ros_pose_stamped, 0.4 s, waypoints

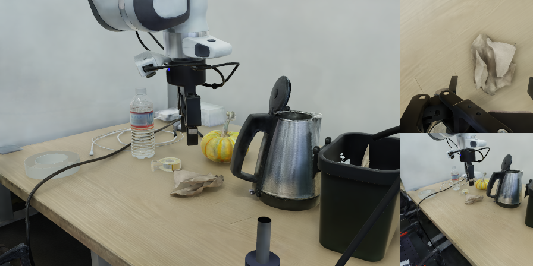R 494 -37 128, 1 0 -100, 60 80 1, 84. Camera -87 -608 384, 70 65 -29, 68 -73 0
pose: {position: {x: 0.4942, y: -0.0365, z: 0.1283}, orientation: {x: 0.315, y: 0.949, z: 0.002, w: 0.007}}
gripper: {position: 0.0837}

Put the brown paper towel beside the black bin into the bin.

pose: {position: {x: 0.5094, y: -0.0243, z: 0.0277}, orientation: {x: 0.301, y: 0.953, z: -0.002, w: 0.001}}
gripper: {position: 0.0838}
